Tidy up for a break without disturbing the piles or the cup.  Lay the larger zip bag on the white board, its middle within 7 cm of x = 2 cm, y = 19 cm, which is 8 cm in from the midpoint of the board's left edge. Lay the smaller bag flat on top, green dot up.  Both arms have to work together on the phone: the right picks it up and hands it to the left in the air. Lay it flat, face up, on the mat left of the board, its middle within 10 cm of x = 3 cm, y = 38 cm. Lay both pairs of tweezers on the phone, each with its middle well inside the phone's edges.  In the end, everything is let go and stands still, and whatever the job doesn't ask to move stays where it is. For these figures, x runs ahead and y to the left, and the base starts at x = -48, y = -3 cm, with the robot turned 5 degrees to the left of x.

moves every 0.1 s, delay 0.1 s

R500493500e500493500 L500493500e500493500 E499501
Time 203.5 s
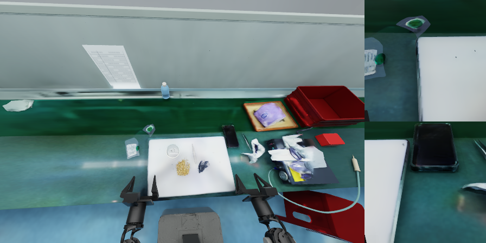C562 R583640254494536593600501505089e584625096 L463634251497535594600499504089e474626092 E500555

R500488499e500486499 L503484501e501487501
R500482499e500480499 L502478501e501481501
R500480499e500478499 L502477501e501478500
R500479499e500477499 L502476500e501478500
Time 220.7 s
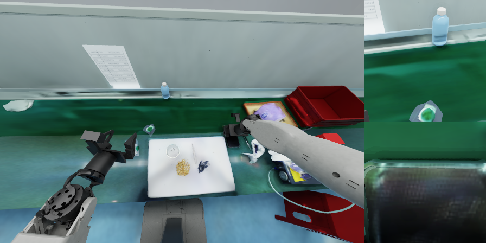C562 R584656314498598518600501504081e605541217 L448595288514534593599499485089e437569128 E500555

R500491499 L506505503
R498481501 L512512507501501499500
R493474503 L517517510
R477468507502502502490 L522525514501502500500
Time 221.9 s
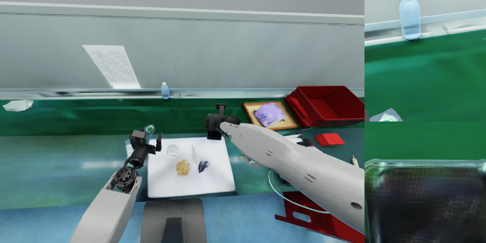C562 R548632320506586551600497493081e603546211 L470618300520530593598500479089e444572145 E500555

R413485520499503503490 L497501502
R414486520496504504490e430516526 L496500501
R414483522493504504490e423512528 L498499500
R411482523490505504490e415505533 L499498501
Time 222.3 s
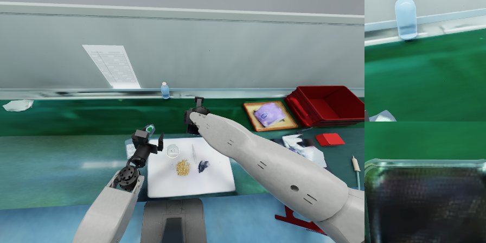C562 R521628325507587549599499487081e582553218 L470619301521529593598501478089e443572147 E500555

R403482523487505505490e402487537 L499498501e494489504
R397480524492505504490e397477535 L499498500e494484506
R392478525497505503490e393475531 L498497500
R402481522499504502490e403480524 L500495500
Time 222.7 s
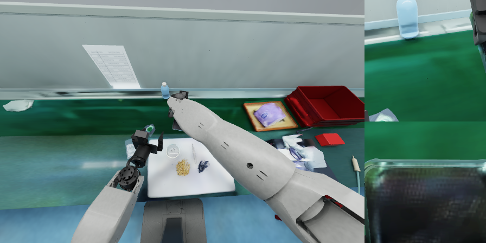C562 R502625329508591540598499482081e561552224 L470619301520530593598501479089e442570148 E500555

R412486518501503502490e415484520
R432490510e437487513 L501502500
R453491506e459490509
R475491504
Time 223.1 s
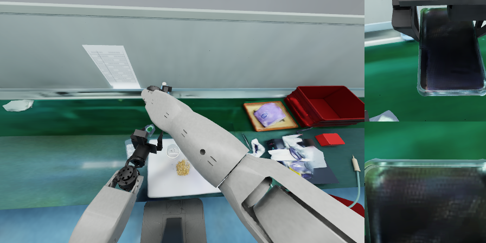C562 R481623333509591540598499479081e540548228 L469618301520529593598501479089e442569148 E500555

R493492505
R503495505
R502496503
R499495503
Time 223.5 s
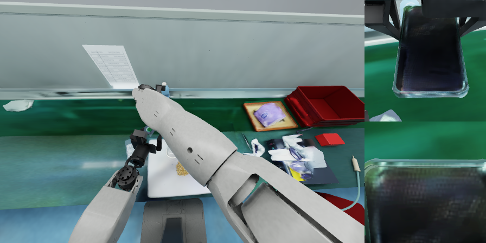C562 R476622333508591540598500480081e536547229 L468619301519529594598501480089e442569148 E500555

R497495503
R497495502
R498496501
R499497501
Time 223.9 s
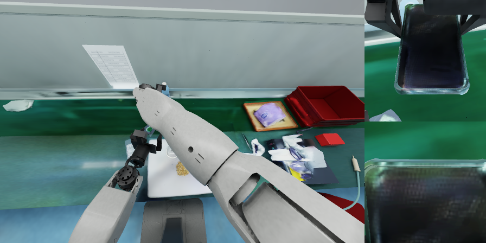C562 R476622333508591540598500479081e536547229 L469619301519529594598501480089e442569148 E500555

hold
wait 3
L501497509500500496500
L502496518499500493500
L504493528498501490500
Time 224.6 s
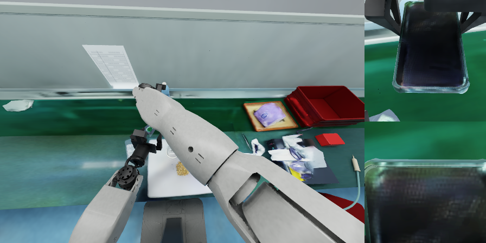C562 R476621333508591540598500479081e536547229 L468620302520529593598497480089e442569150 E500555

L504489535498500489500
L506493531498500491500
L507498524499501493500e502499525
L506505515499501496500e498498518
